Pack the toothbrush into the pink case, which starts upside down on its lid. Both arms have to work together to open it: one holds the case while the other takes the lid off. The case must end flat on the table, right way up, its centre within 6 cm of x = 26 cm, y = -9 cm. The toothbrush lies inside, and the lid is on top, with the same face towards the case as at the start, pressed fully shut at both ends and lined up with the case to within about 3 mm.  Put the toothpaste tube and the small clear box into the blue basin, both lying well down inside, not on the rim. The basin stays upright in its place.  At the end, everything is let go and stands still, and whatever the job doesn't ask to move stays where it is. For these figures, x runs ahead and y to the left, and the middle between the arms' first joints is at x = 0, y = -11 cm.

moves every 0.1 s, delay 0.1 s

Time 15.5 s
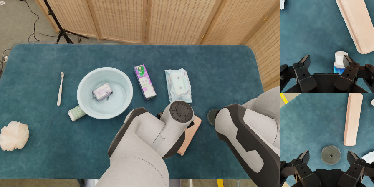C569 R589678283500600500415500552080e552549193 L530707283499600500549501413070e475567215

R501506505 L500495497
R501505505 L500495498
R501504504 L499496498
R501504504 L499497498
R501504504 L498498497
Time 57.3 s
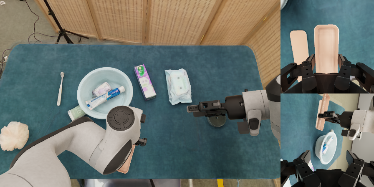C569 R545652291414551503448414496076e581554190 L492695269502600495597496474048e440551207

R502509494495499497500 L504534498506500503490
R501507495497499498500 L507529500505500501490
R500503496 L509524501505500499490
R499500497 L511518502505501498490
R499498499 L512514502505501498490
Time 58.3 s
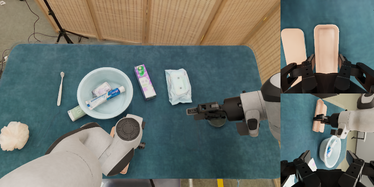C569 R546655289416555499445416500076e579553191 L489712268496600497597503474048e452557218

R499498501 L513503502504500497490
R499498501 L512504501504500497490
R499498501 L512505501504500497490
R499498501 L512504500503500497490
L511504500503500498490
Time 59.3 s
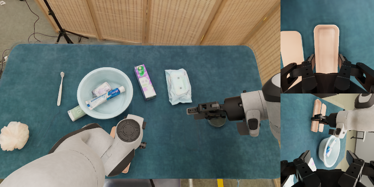C569 R545654289416554500446416500076e579553191 L491713269497600499597502474048e453558219

L506502499
L505502499
L504502498
L503502498
L503502498
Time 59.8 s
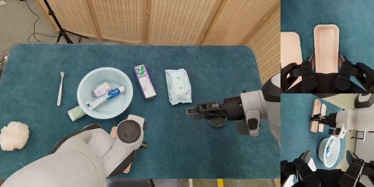C569 R545654289416554499446416500076e579553191 L492713269498600500597502474048e454558219

L503502498
L500501499501500500520
L497500499501500500520
L497500499501500500520
L497499500501500499514
L499477501501500499505
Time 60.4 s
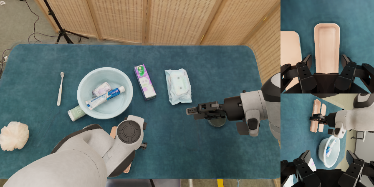C569 R545654289416554499446416500076e579553191 L491714269498600499597502474065e454558219

L499455501
L498433502
L495416502
L494429500
L481445506500499499500
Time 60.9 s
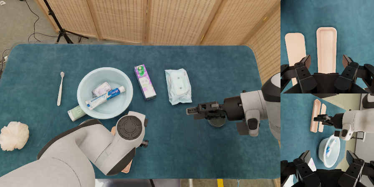C569 R545654289416554499446416500076e579553191 L493702271498600500597502474068e447554213

L468464511498498500500
L457476517497498501500
L451483522496499501470
L450486525496499501470
L452486527496499500473
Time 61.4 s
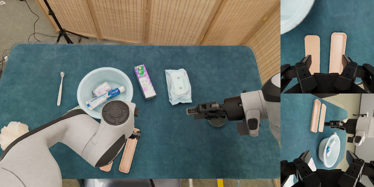C569 R545654289416554500446416500076e579553191 L485693276499600498598501479065e437551207

L465487519497500500482
L467488519497500500491
L466490520496500500500
L462491524495500500500
L468492520496500500500
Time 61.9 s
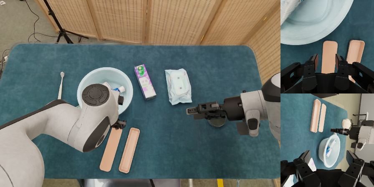C569 R545654289416554499446416500076e579553191 L471691285498600495599501483038e435551208

L467493521495500499500
L466493521495500499500
L462493524495499499500
L469493520496500499500
L468493521495500499500
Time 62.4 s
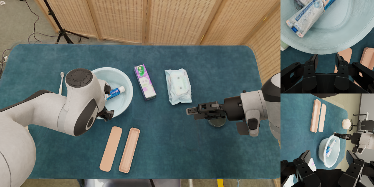C569 R545654289416554499446416500076e579553191 L458690294498600491599501487038e435552213

L467492522495500499500
L463492525494499499500
L470492520495499499500
L468493521495499499500
L467493522495499498500
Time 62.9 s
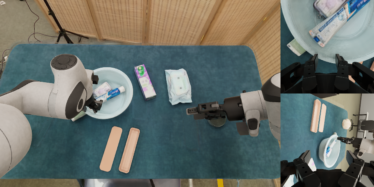C569 R545654289416554499446416500076e579553191 L446690303497599487600501490038e436554219

L462492525495499498500
L469492520496500498500
L467492521495500499500
L467492522495499498500
L463491525495499498500
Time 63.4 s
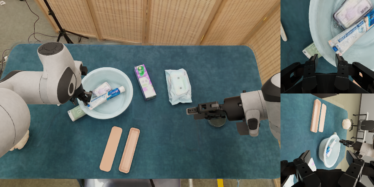C569 R545654289416554499446416500076e579553191 L435690311498599483600501494038e438557226

L470492520496500498500
L467492521495500498500
L466491523495499498500
L462490526495498498500
L469490521496499498500
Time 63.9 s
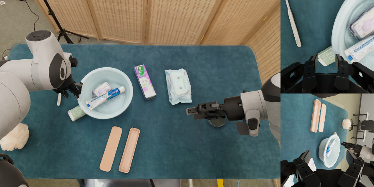C569 R545654289416554499446416500076e579553191 L425690318498598480600501497038e438561233

L467491522496499498500
L466490523495499498500
L462490527495499498500
L468489522496500498500
L467494522496499498500
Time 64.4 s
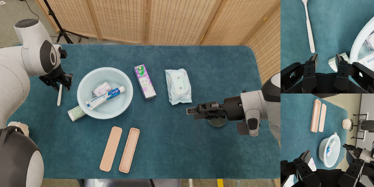C569 R545654289416554500446416500076e579553191 L413690327498597476600502501038e438567242

L466499523496499498500
L463501525495499497500
L469514520496500498500
L476522515497500498500
L486526509498501498500
